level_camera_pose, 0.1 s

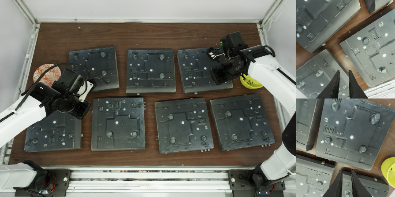R 272 758 382, -12 97 21, 92 3 40, 17. L -244 763 257, 11 97 20, 86 1 -52, 18. Camera 861, 0 93 36, 100 0 0
R568689345488597521592503540017 L439691314511597520586501448018

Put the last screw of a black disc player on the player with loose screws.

R560692347490597522591500541018 L430692316510597521590500457018
